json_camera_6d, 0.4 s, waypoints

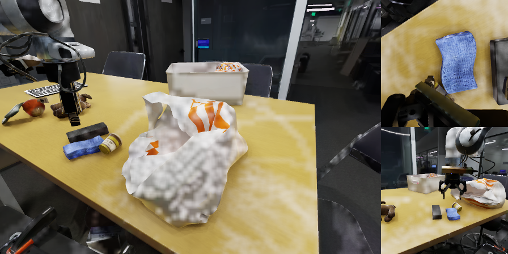R -334 -20 549, -1 90 43, -49 -38 79, 83. Camera 333, -1 -89 -46
{"arm": {"position": [-0.334, -0.020, 0.549], "rotation": [-0.873, 0.201, -0.444, -0.487, -0.378, 0.787], "gripper": 0.083}}

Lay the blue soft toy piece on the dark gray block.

{"arm": {"position": [-0.328, 0.059, 0.584], "rotation": [-0.862, 0.239, -0.448, -0.507, -0.384, 0.771], "gripper": 0.083}}
